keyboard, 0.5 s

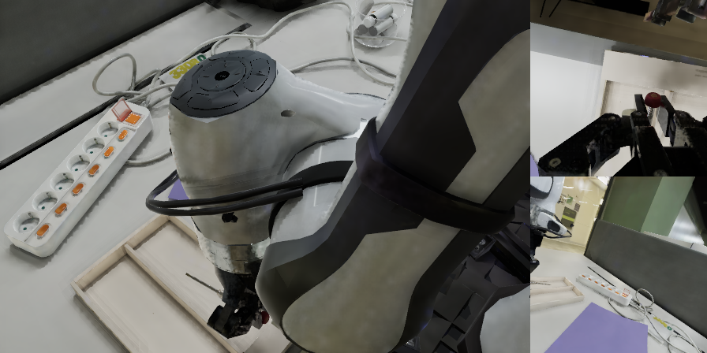R -8 521 220, 6 100 -3, -54 1 -84, 18. Camera 608, 0 77 64, 100 0 0

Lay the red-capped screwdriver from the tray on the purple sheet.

> f1 s1 x18
